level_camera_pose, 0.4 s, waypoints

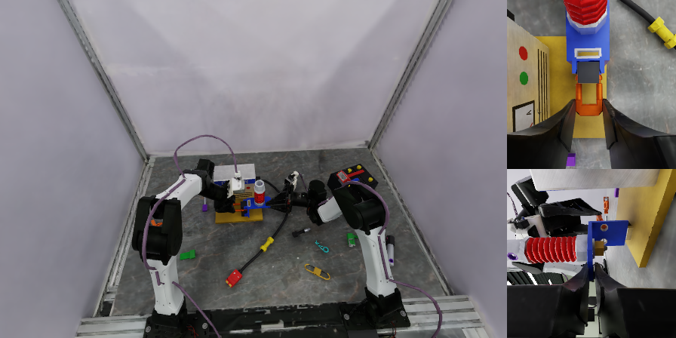R 52 803 517, -99 2 16, 1 100 -2, 6. L -91 810 510, 74 67 7, 9 1 -100, 38. Camera 893, -1 76 66, 100 2 0
R513701379401502516501600498006 L477703377574567507509501400038

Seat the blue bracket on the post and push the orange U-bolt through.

R510701379401503516503600498000 L481703378575566507509500400000
